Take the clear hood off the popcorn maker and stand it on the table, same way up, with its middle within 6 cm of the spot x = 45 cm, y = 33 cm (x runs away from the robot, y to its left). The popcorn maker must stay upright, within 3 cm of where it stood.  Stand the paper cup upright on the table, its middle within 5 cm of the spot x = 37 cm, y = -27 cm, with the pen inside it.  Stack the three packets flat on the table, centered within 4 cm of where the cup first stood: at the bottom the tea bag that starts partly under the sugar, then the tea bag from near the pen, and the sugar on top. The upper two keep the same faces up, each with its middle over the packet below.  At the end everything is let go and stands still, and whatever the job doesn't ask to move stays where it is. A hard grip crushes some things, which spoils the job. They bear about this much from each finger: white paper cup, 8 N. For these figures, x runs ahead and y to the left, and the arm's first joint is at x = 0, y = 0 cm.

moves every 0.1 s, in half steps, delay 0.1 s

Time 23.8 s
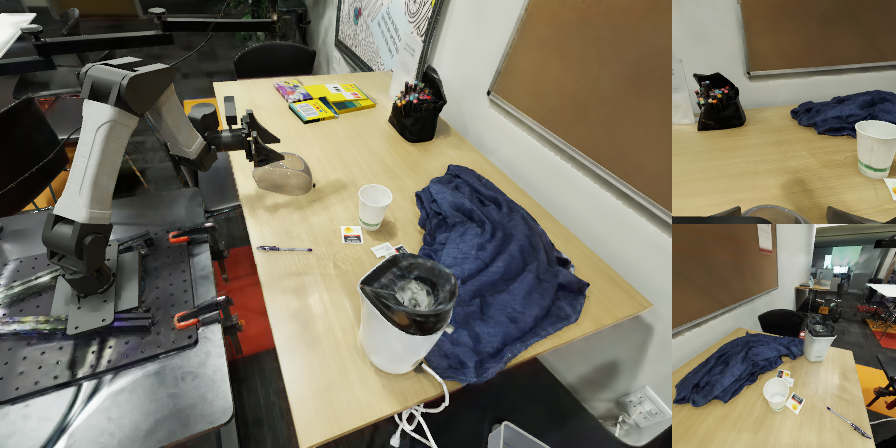C546 R474631445597497526526506404074

R572458458510498495500
R573458457511498493500
R573458457511498493500
R570458457508498494500
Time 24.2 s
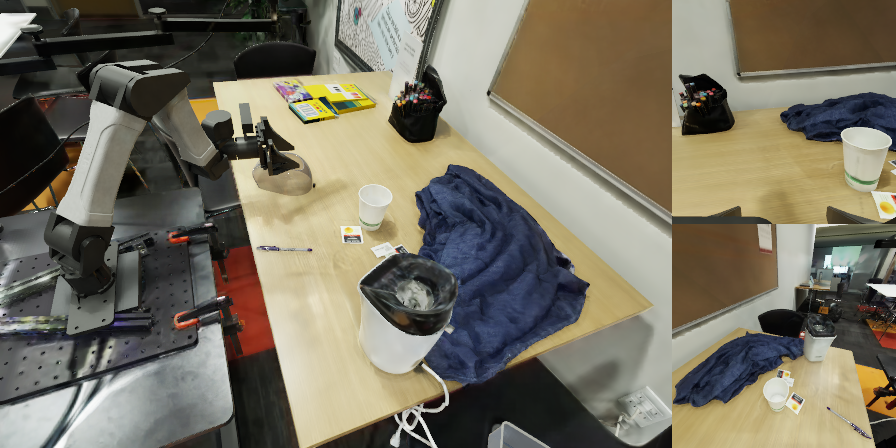C546 R485631437597497526526506404074

R573462454507498495500
R574462455507496495500
R569464459507496495500
R562486461503494500500
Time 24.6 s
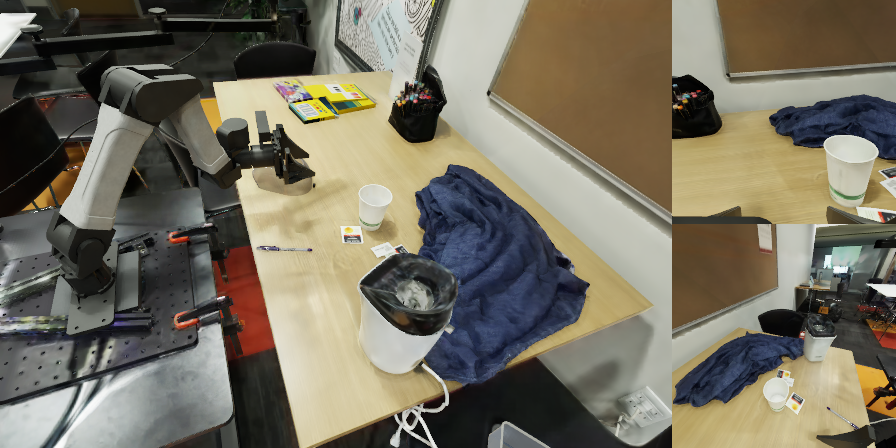C546 R498632428597498526526506404074

R554508464499492504500
R552524463496490507500
R541522470498492506500
R547532466495490509500
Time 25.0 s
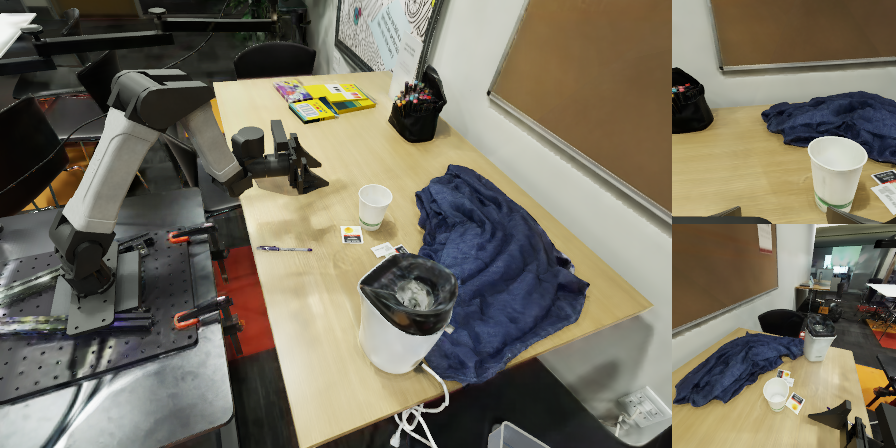C546 R504634423596502528528505404074

R552544463492488512500
R552542463492488512500
R555544463492486512500
R557544472491482514500
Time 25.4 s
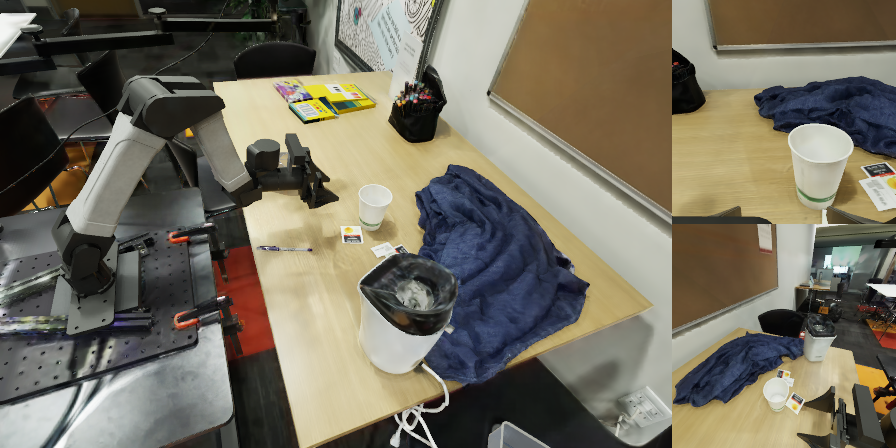C546 R510642415594513532532502405074

R555538481492482512500
R555530484495482509500
R552520489495484506500
R547518490496484505500
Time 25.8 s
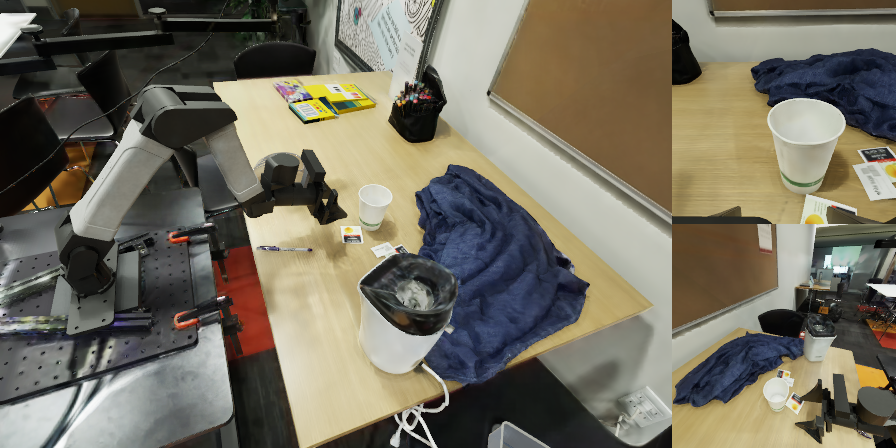C546 R516651411589525538539502408074

R545514491496488502500
R539512491496490502500
R535504493496492499500
R535500493497494497500
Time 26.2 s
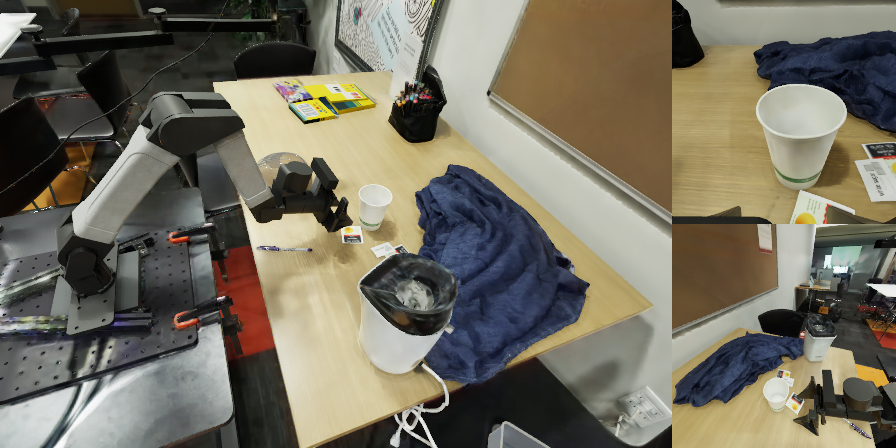C546 R519655409585531543545502411074

R536498491497496497500
R537502490497496497500
R537502487
R537504487497496497500
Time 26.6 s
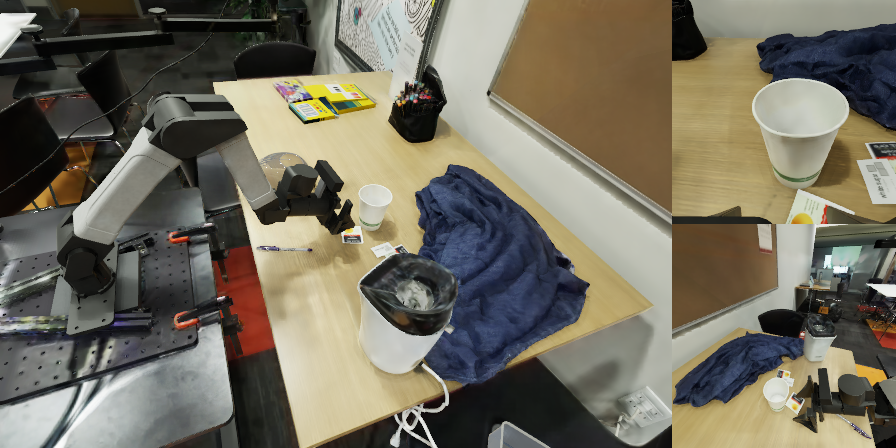C546 R520657408583533545547502412074

R533502489
R532494493
R529490496498500493500
R529490496498502493500
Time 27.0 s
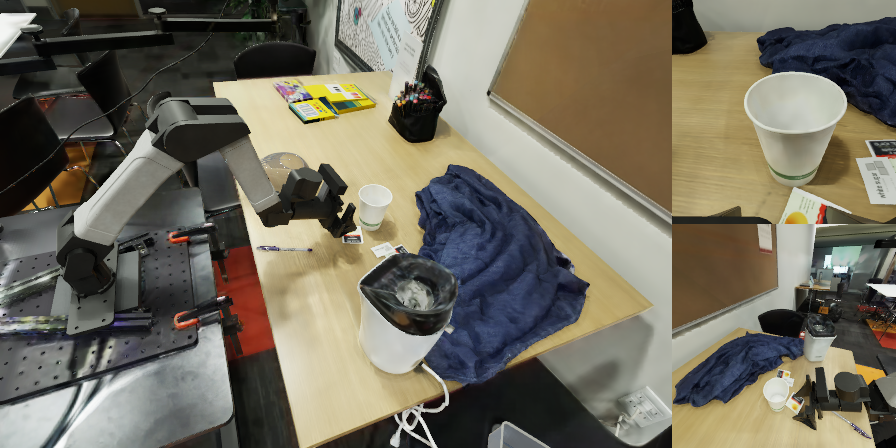C546 R521658408582534546548502412074

R528490495498502493500
R528490495501502493500
R522492492
R515496492
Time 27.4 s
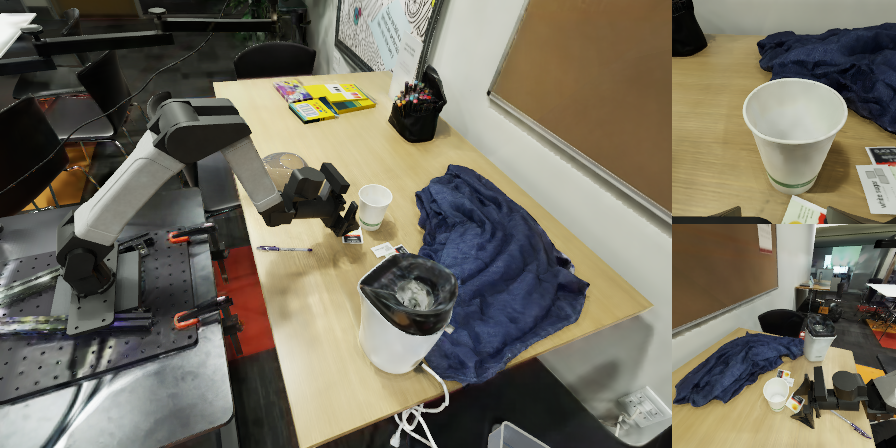C546 R523657407583533545548501412074

R508496496
R503496503
R502496504
hold
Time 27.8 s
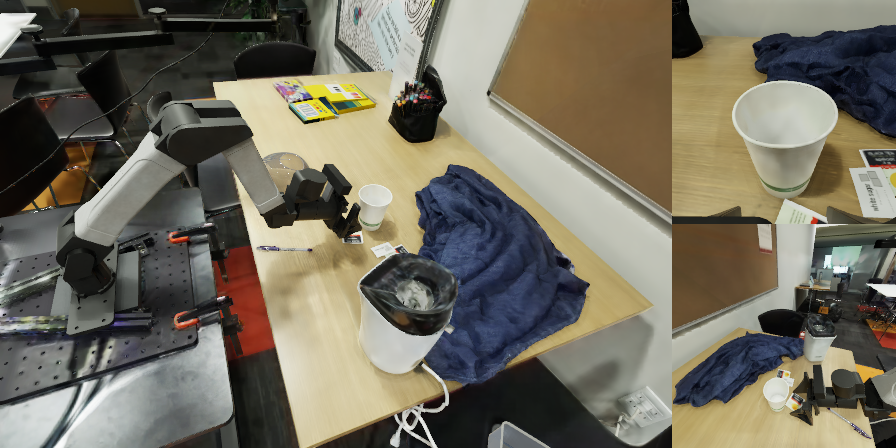C546 R524657407583532545547500412074

hold
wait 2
R506504505
R514506509
R528514516
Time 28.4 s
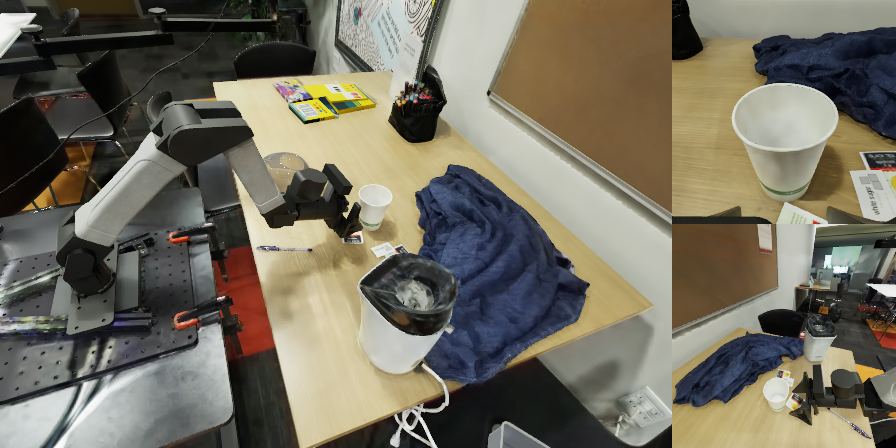C546 R526657408584531545547500412074

R534522518
R533524517
R527522512
R523518509
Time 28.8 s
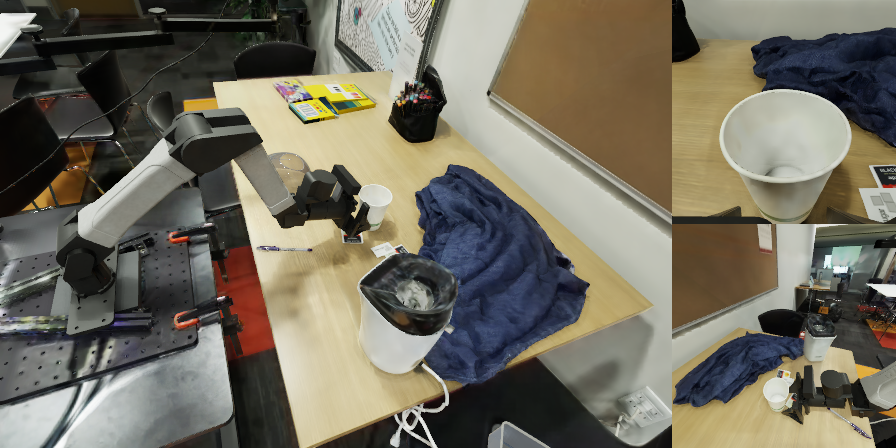C546 R532660411584531545548500412074

R521514510
R516512506
R513512503
R513514503
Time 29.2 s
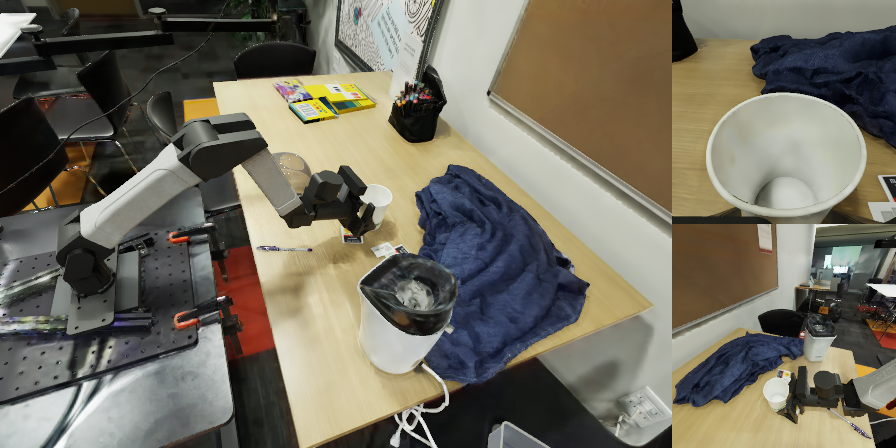C546 R535661413584530546548500412074

R513514503
R513514503
R507512501
R503510497
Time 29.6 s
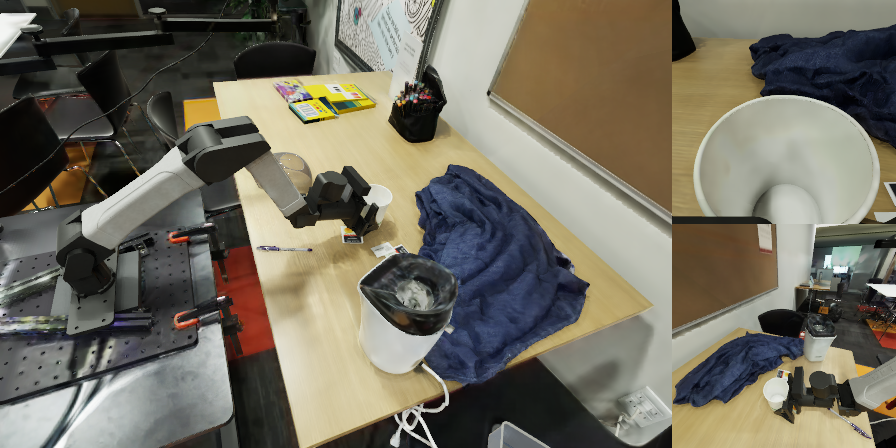C546 R537662414584530546548500412074

R500508494
R498508496
R500508494
R500508494
R501506496
R501504496
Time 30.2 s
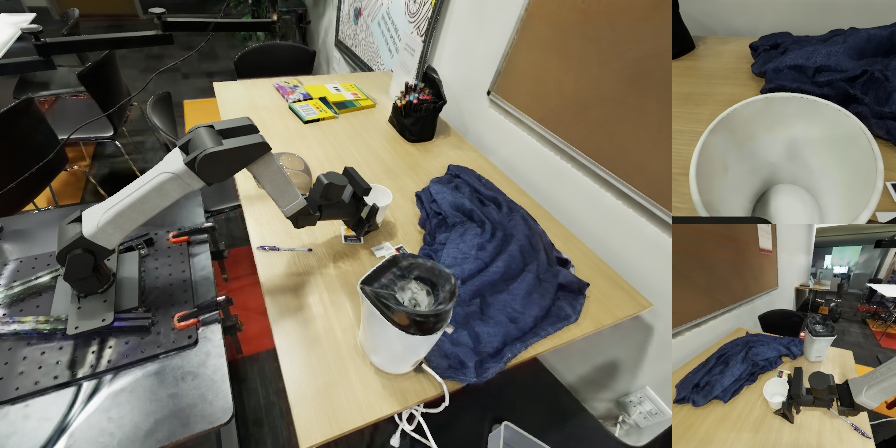C546 R537663414583531545548501412074

hold
hold
hold
hold
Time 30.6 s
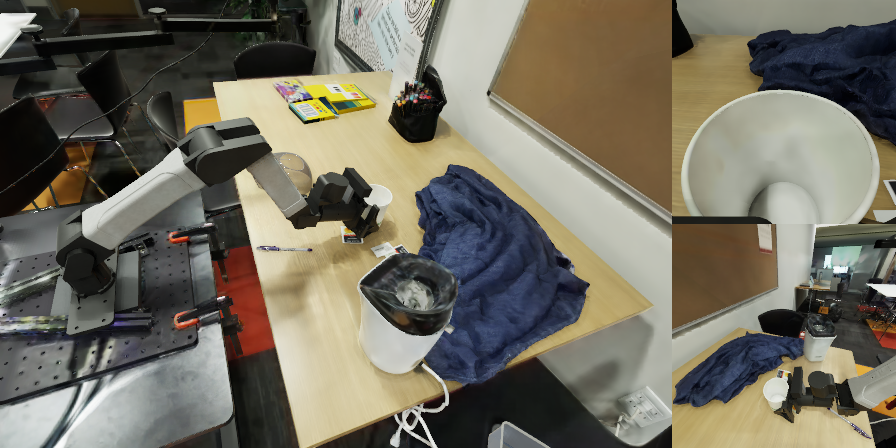C546 R537663413583532545548501412071

R499500502498500499491
R499500502498500499491
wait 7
R508450506502500494500
R517402511508500488500
R512378505508502488500
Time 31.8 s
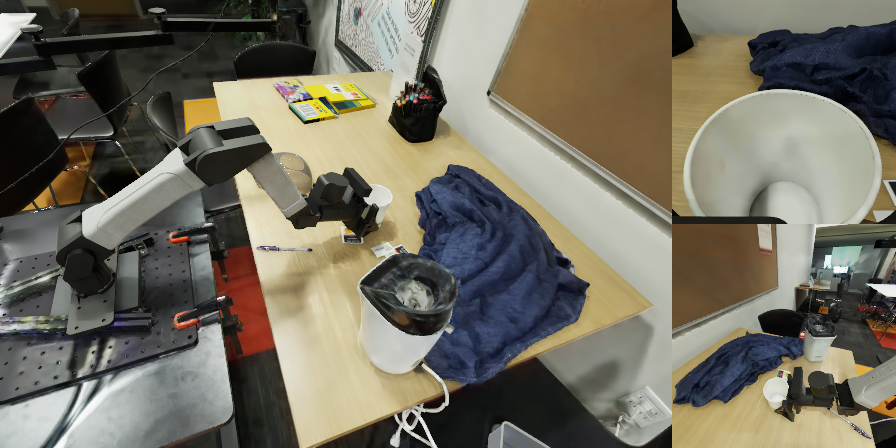C546 R537663413583532545548500412067

R508356499509504486500
R494362479508512488500
R477396459506520492500
R459444434504530498500
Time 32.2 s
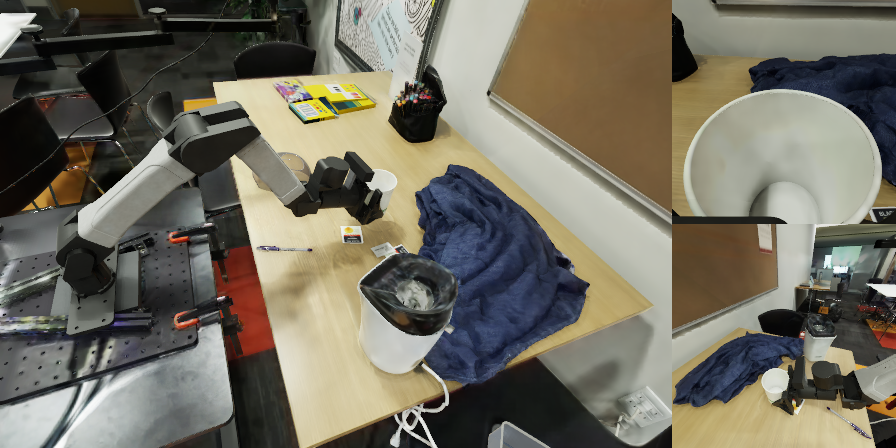C546 R537647411587526542544499410067

R449476421504536501500
R459482437505530504500
R462474437507532501500
R463458432508534496500
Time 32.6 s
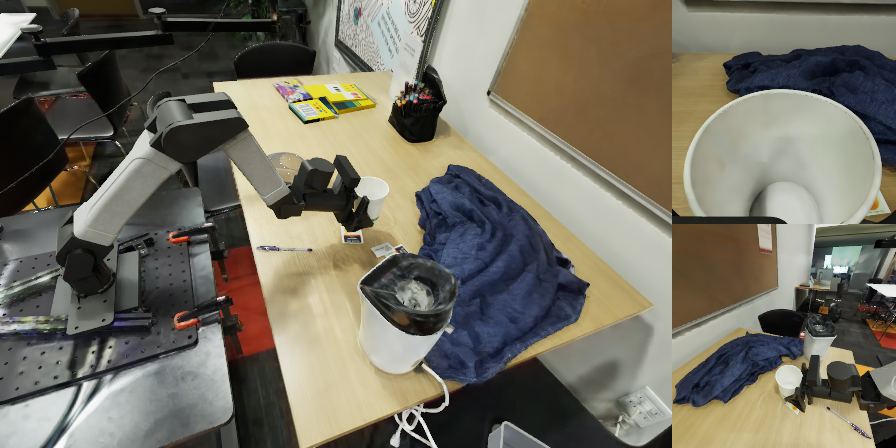C546 R530650402591530530532498405067

R470452443510528495500
R468456439510532495500
R462460431510534495500
R465464439508530496500
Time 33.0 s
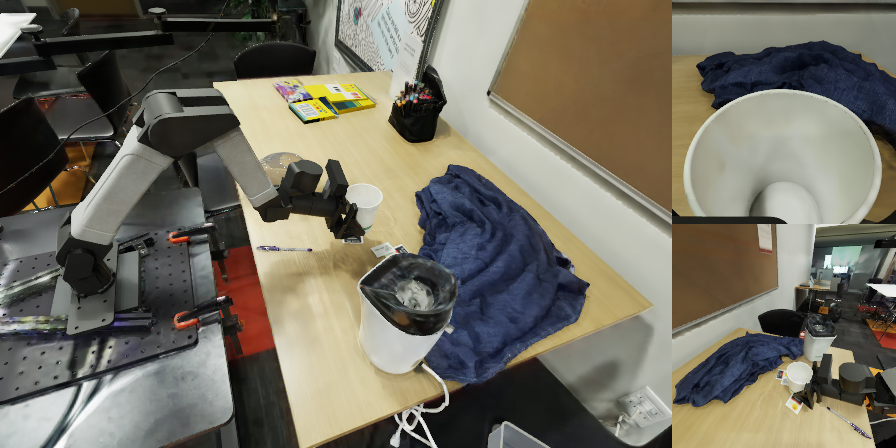C546 R525649393594529517519499402067

R463466435508532496500
R460464427510536495500
R466464438510530495500
R465466433510532495500
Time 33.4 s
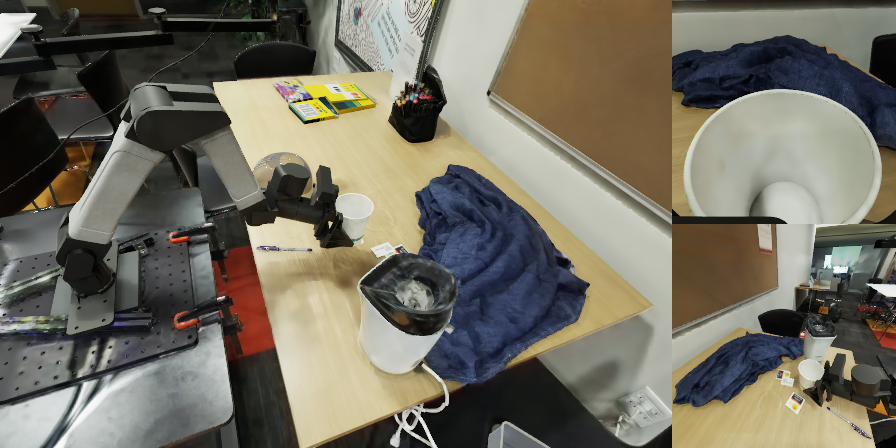C546 R518649383595530503503499400067

R461466425510536495500
R466466435508532496500
R468466426508534494500
R465468418508536494500
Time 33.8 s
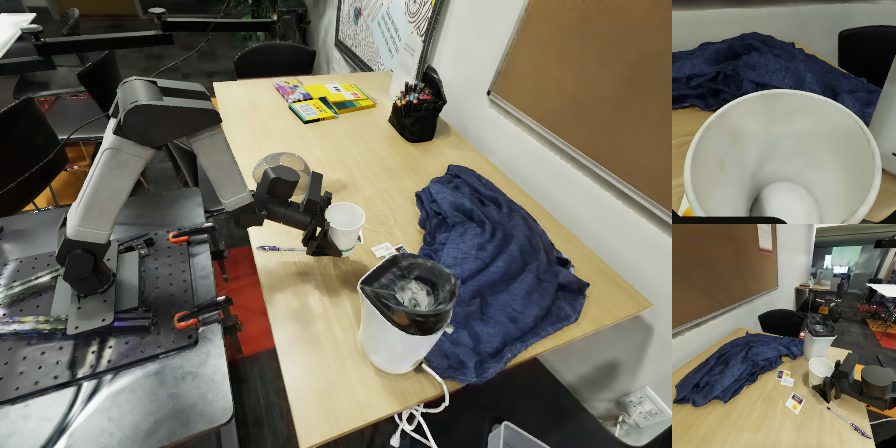C546 R514649376595530492492499400067

R468474429507532495500
R469474425508534494500
R467474418508536494500
R473472430508530494500
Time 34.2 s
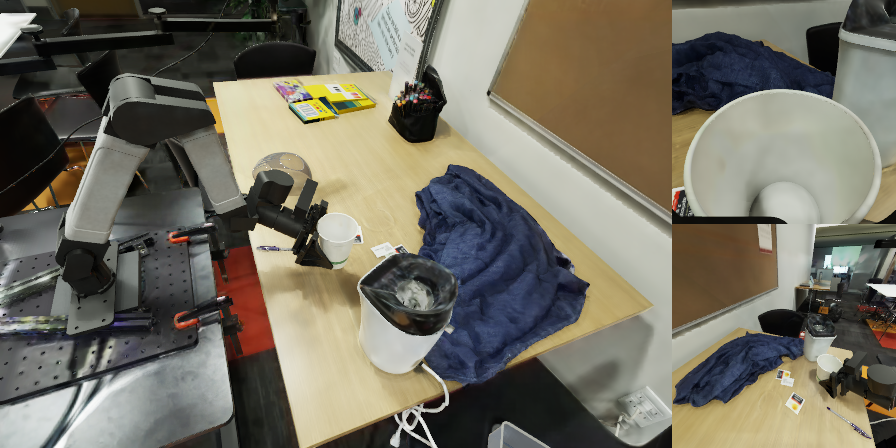C546 R509649365593531478477499403067

R475474424508534494500
R473476420508536494500
R476478432508528494500
R478482424505532494500
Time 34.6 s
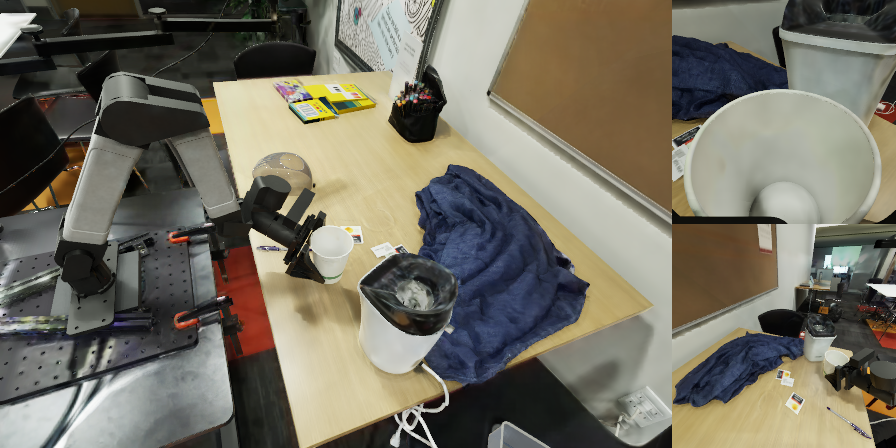C546 R507649355588530465463500407067

R477484418505534494500
R475498408504538498500
R469514406503538503500
R471518420502532504500
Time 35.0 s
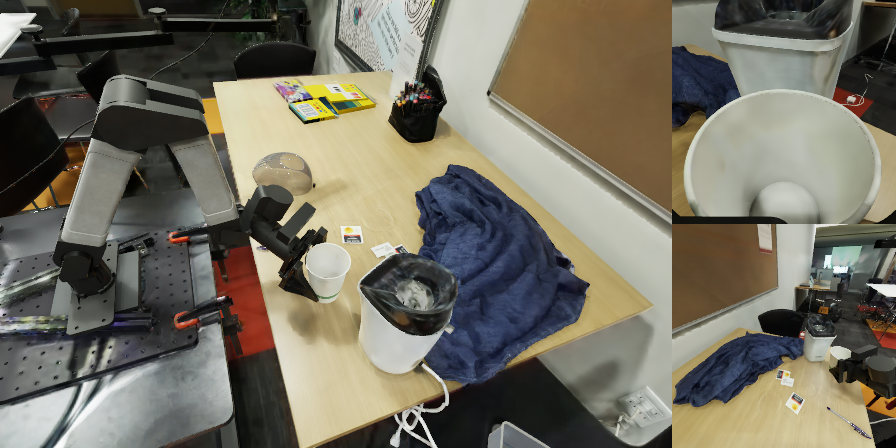C546 R505650343581531451449499414067

R476516417502534501500
R480518409502536501500
R486510430503528500500
R498502431503530497500
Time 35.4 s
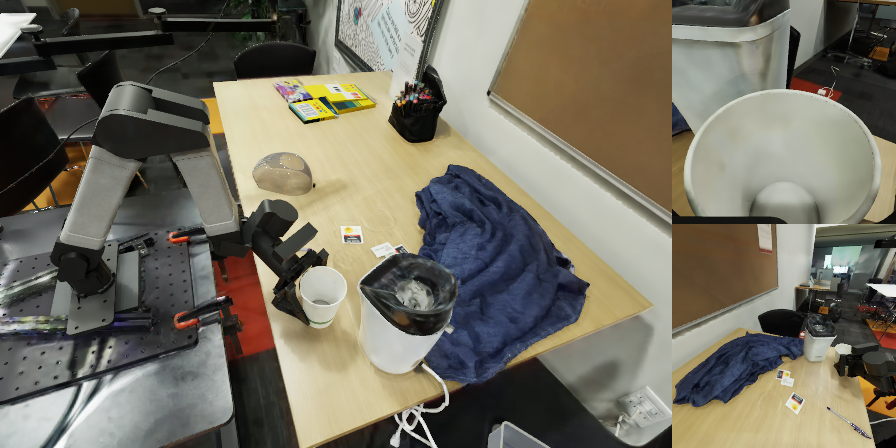C546 R502654330571533438436496424067

R511496428502532494500
R512496439502528491500
R507500436502528491500
R506504437502528494500
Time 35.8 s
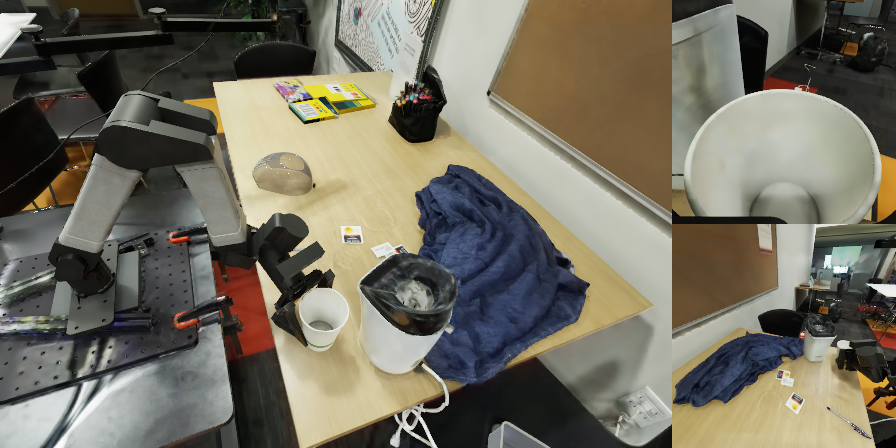C546 R504655321563532430426497432067

R507502448502524494500
R507504451504522493500
R506508458502520494500
R504508464502516494500
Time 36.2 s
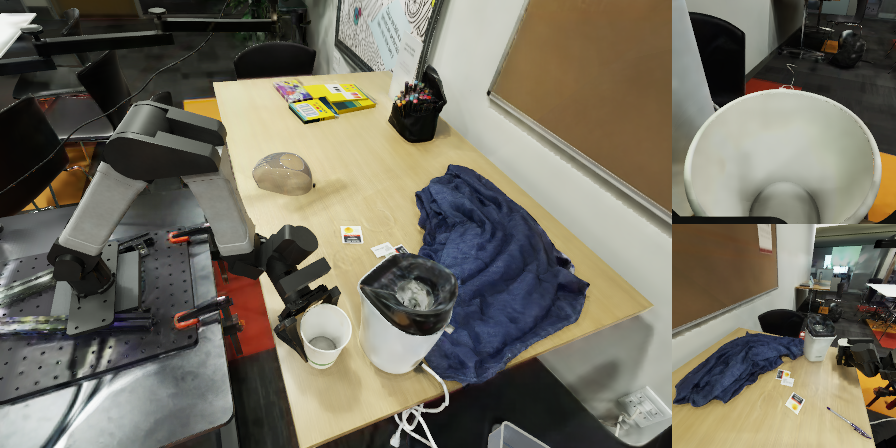C546 R505657314556533424420497440067

R502512470502514494500
R501512477501512493500
R503512481501510493500
R502504486501508493500
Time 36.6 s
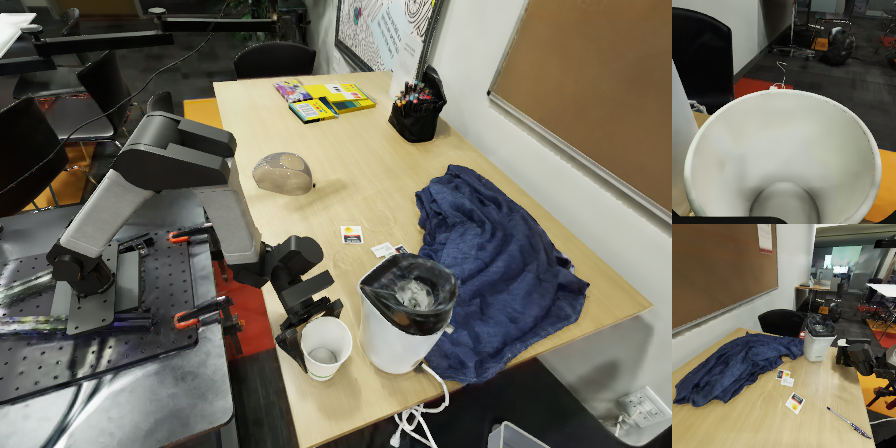C546 R505661311552533421417496444067

R503502487501506493500
R506502490501506493500
R503508490502506494500
R501510490502506494500
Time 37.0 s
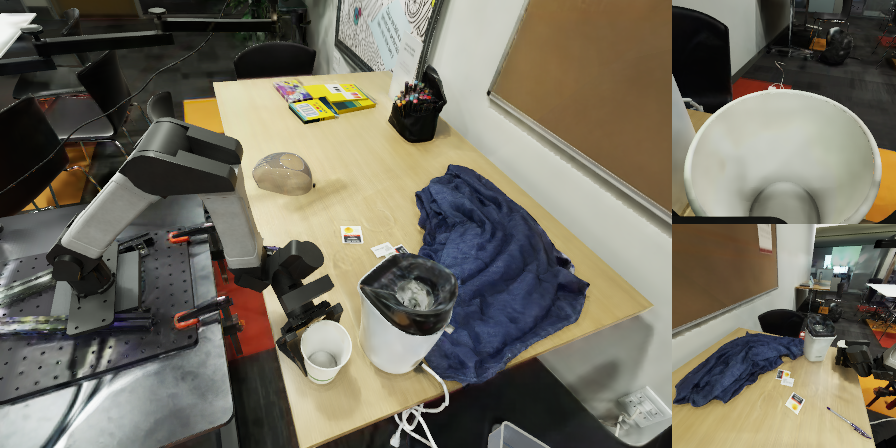C546 R505663310552533421417496444067

R502508491502506494500
R502504491502504494507
R499502492501504496507
R498502493
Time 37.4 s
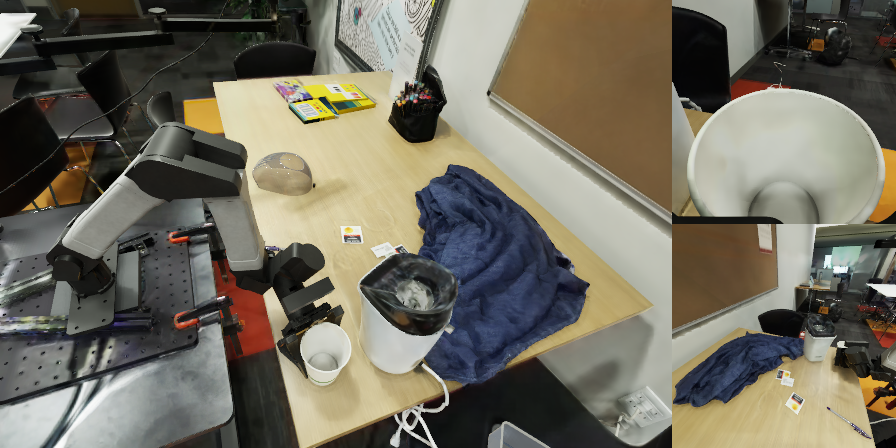C546 R505664310551532420416497445074

R500498494
R500494494
R501494493502502494500
R500494494
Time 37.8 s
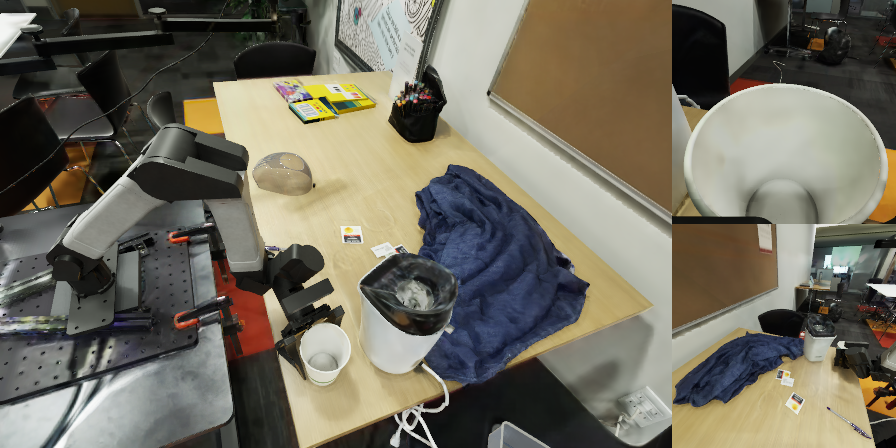C546 R505664310551532420416498445074

R498498496
hold
hold
hold
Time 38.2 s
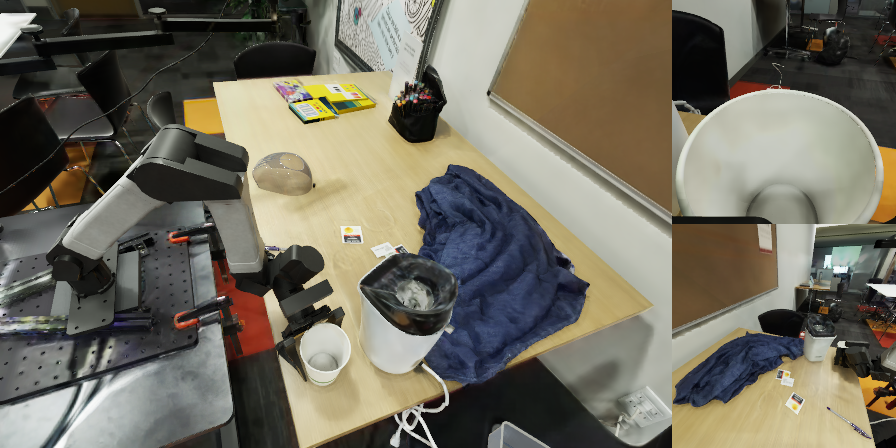C546 R506664309551531420416500446074

R490500521499502502500
R482500540496506502500
R467498558490510499500
R460492579487512497500
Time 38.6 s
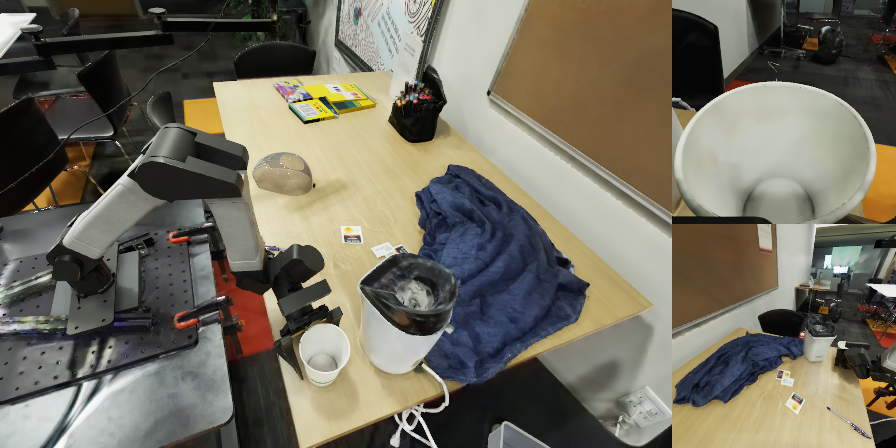C546 R502665313547530417413497450074

R467494564488508498500
R491458548499502489500
R513426537507494482500
R507408545517486486500
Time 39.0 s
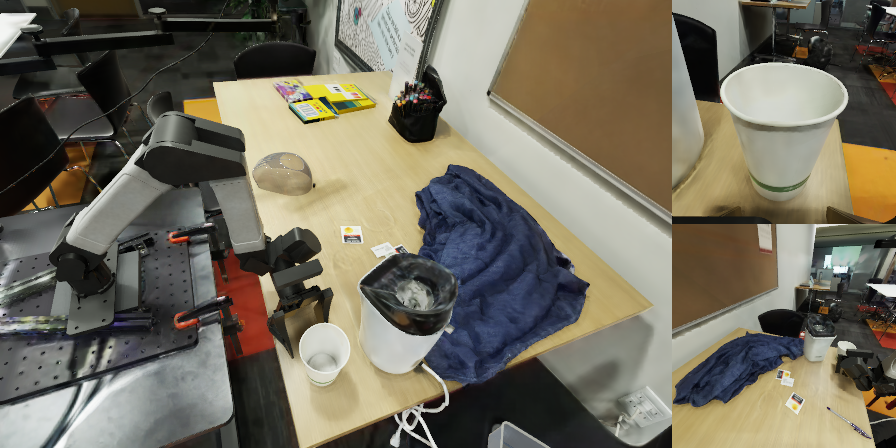C546 R499660320546527415413497452074

R498406558524478494500
R483428567527472502500
R476448572530468507500
R473466572529468512500
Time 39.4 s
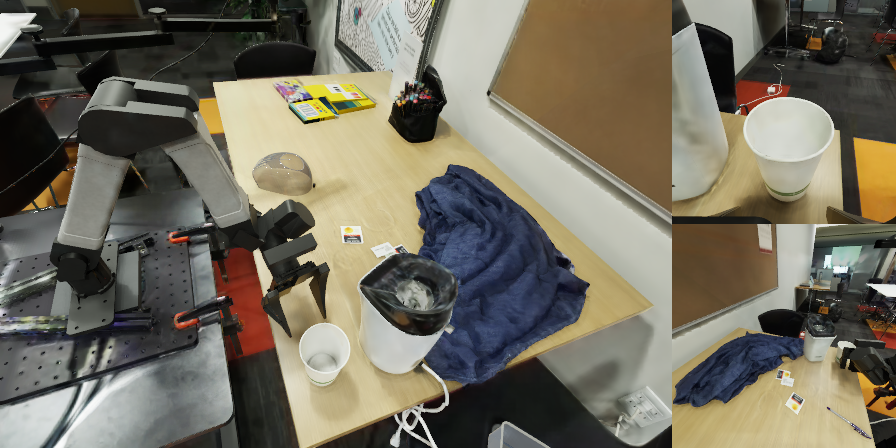C546 R496649326553536423417500444074

R475474573530466515500
R481482575528466516500
R481488578526466519500
R485496579523466522500
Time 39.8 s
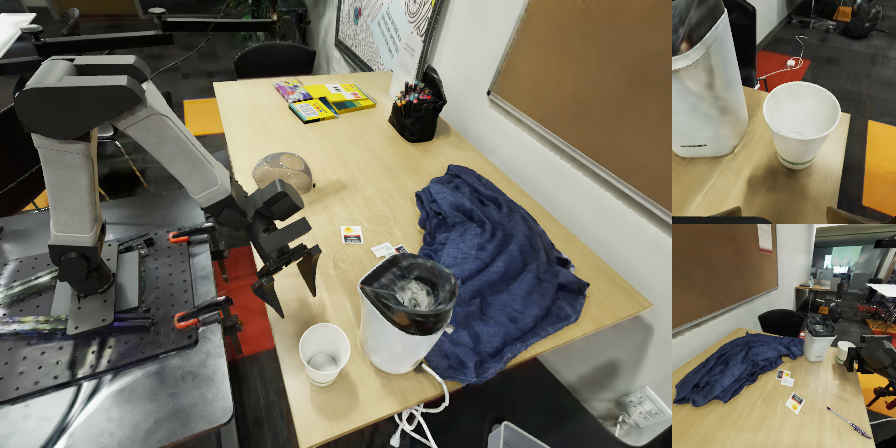C546 R491646334557551436426499433074

R493498580520464522500
R503510581519464524500
R511516583516464527500
R517514585516462527500
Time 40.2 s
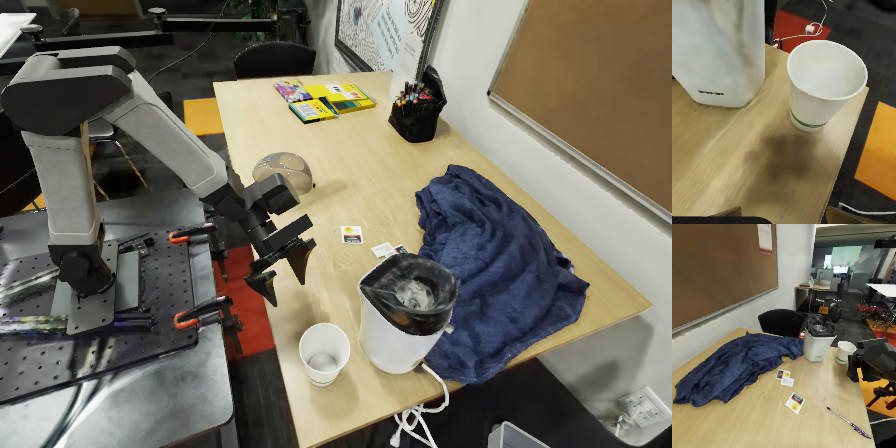C546 R487649343556566449437494423074

R516516584515462529500
R511514583515460529500
R514510585514460527500
R514508585514460527500
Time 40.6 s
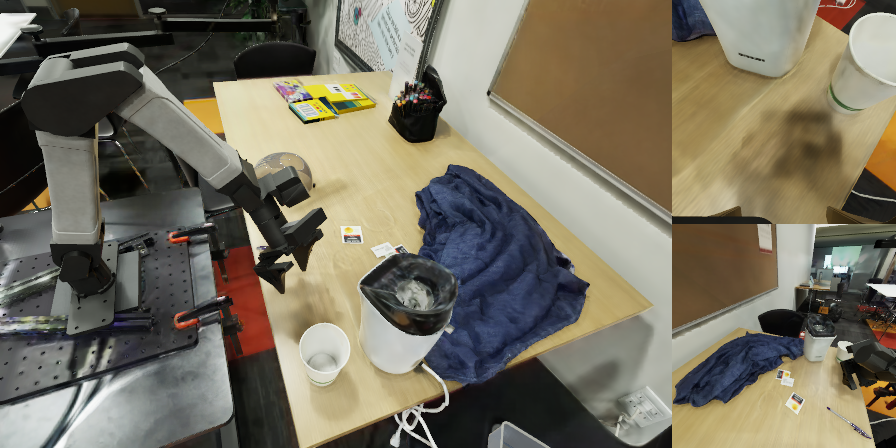C546 R488652353551577462451491413074

R513510584514460527500
R511510583516460527495
R510510584516460527495
R508508583516460527495
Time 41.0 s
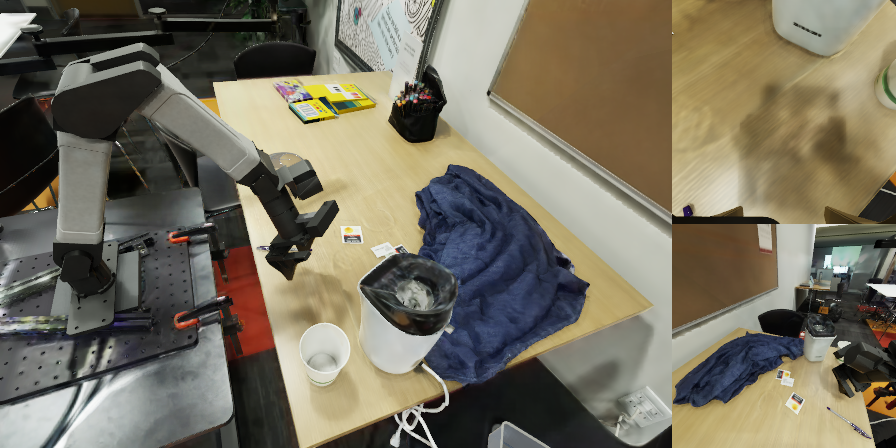C546 R490654363544587475466490406067

R509508586515458526495
R507508585515460526495
R505508578513462524495
R504506564511468517495
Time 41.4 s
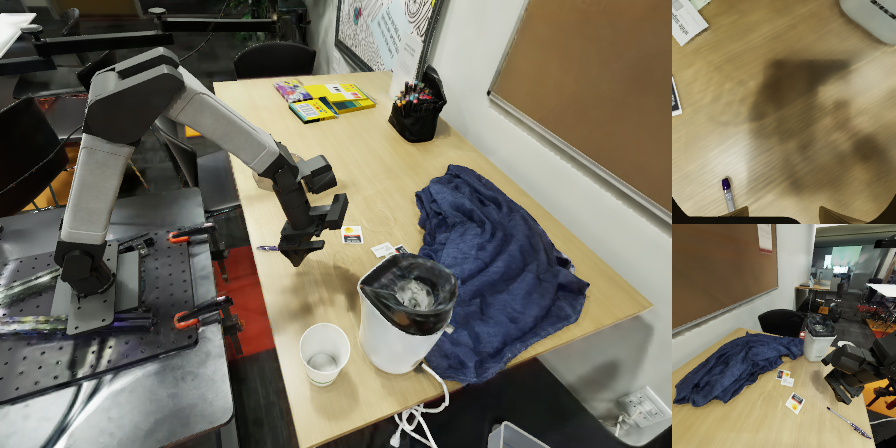C546 R490655374532594488484493401057

R505506554511472515495
R501504548510476513495
R504504545508478512495
R502504544507478511495
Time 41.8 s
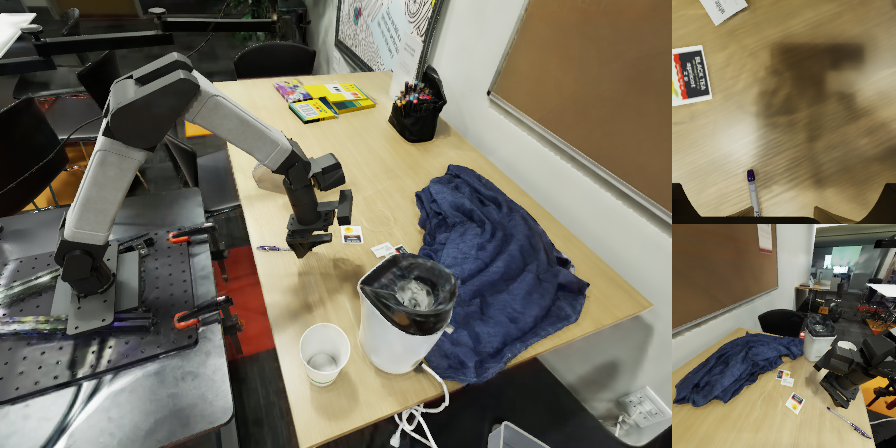C546 R491656378527596494491496400048

R502502541506480508495
R502502538506480508495
R500502537506482508496
R503504534505484507495
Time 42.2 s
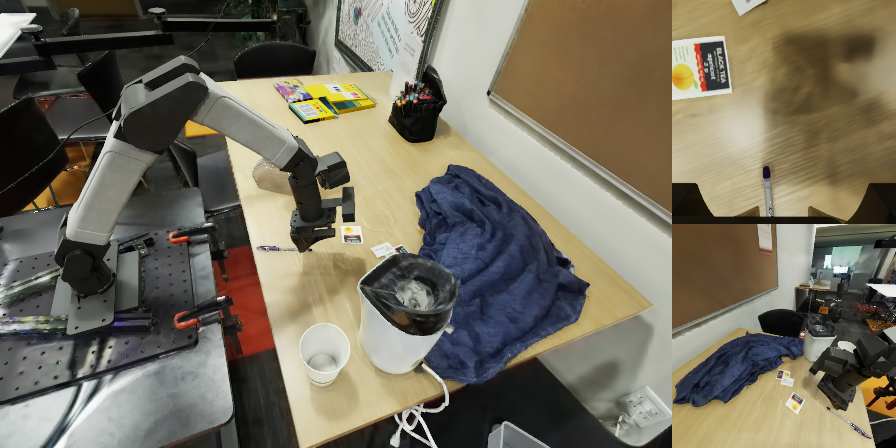C546 R491656382523597498497498400038

R500504528503486505500
R499502523503488503500
R500502518502490501500
R499500517502490501500
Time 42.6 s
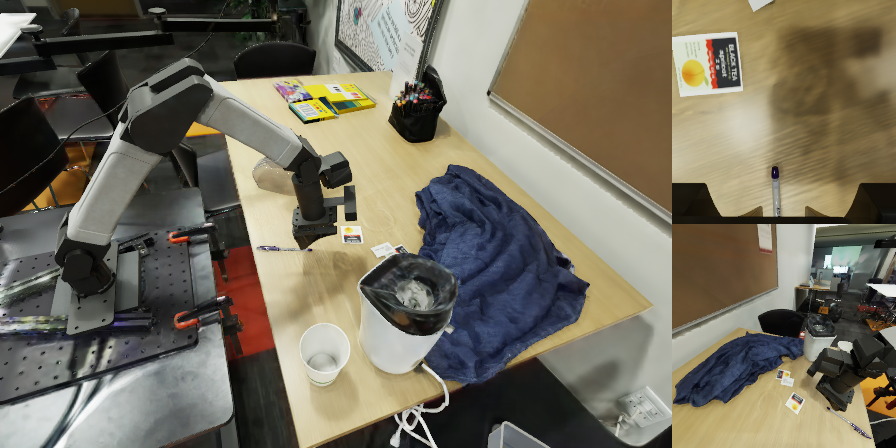C546 R491656383521598499500499400037

R500500516500492500500
R498500514500492500500
R501502508
hold
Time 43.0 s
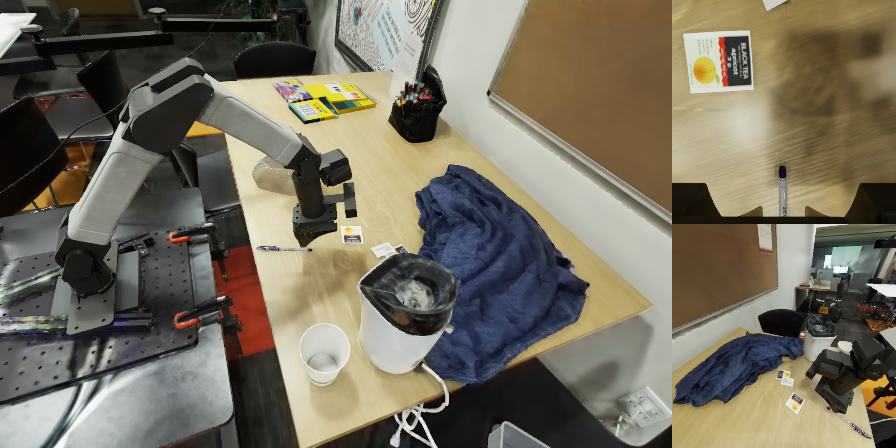C546 R491656385521598500503500400037

hold
hold
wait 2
R508514494
R513524490500502500500
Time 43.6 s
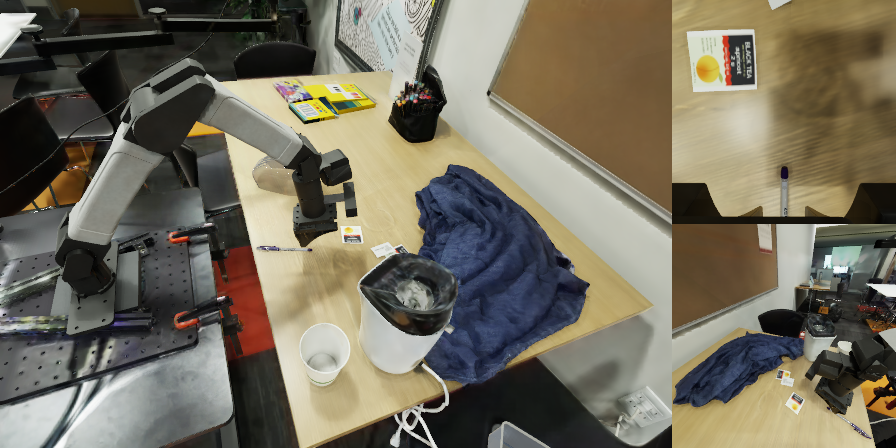C546 R491657385521598500504499400037

R516532490
R513524490
R513518490
R515514492
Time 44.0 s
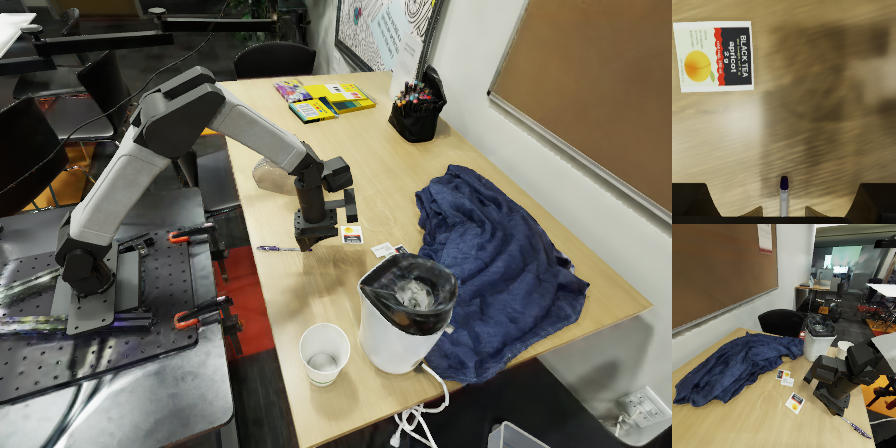C546 R492662385520598500505499400037

R513516490
R508514491
R506514492
R505516494
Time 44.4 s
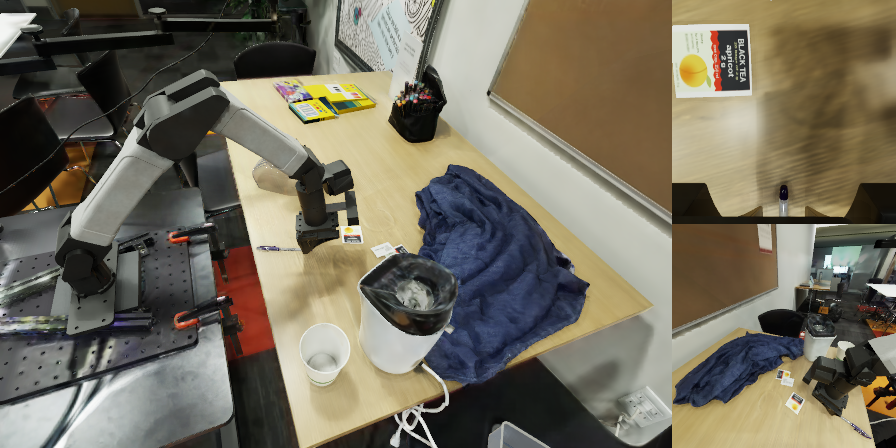C546 R493663385521598500505499400037

R504520495
R500516494
R498512493500504503463
R498508493499504502463
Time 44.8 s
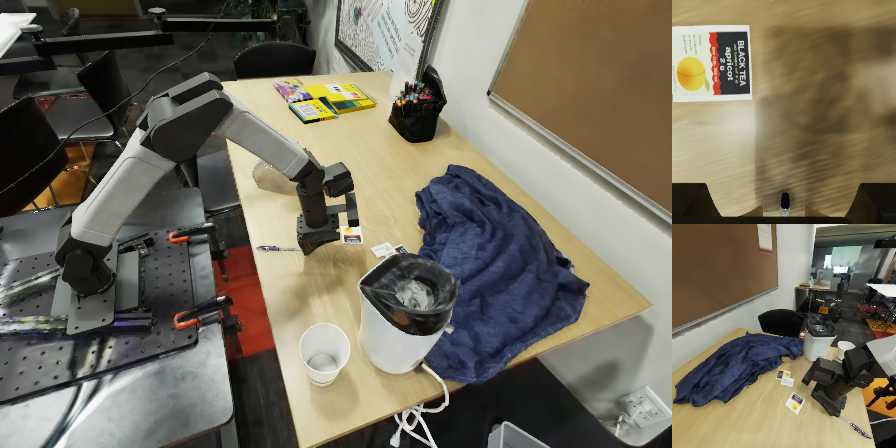C546 R493665385521598500505499400014

R500506494500504500478
R501504493500504500494
R501504493500504500494
R501504493500504500494
R501504493
R500504494
R500504494
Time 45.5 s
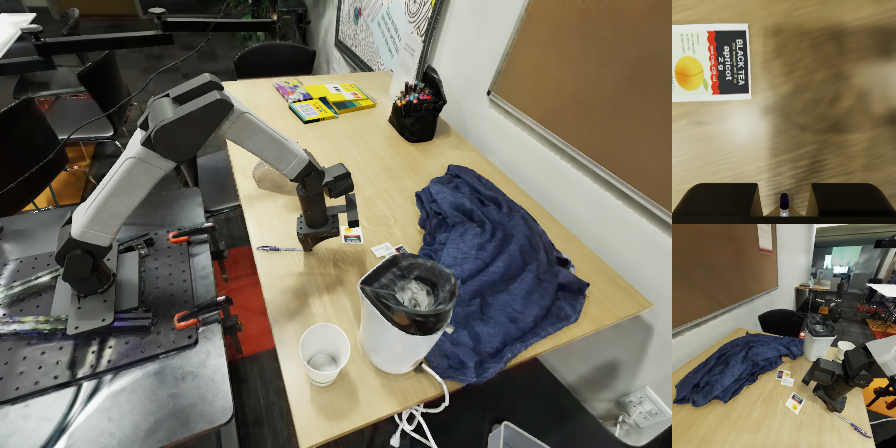C546 R493665385521598500504500400006

R497504495
R495504496
R494504498
R494504498
R494504498
R494504498
R494504498
R494504498
R494504498
R494504498
R500458503502498494494
R509412508505498488494
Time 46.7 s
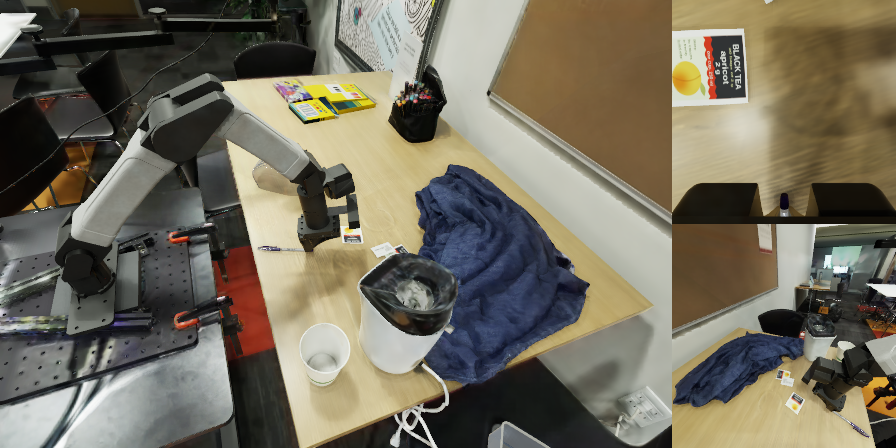C546 R494665385522598501503500400006

R506376502506500484494
R514340502507502477494
R525336482506508465494
R530354458501512459494
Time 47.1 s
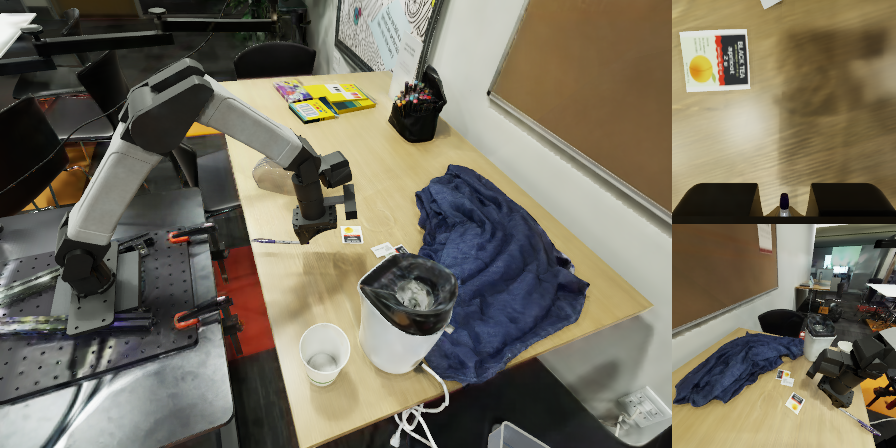C546 R492650384526597502502501400006

R530382431495518456494
R531400414489522454494
R531402411487522453494
R529398410486522452494
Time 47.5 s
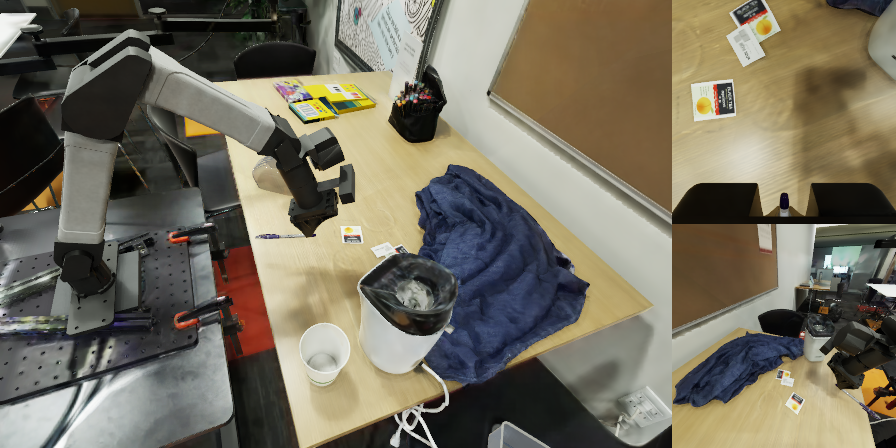C546 R496637371547588495491499400006

R529394410487522450494
R529392407484522450494
R526394407483522452494
R522398406482522453494
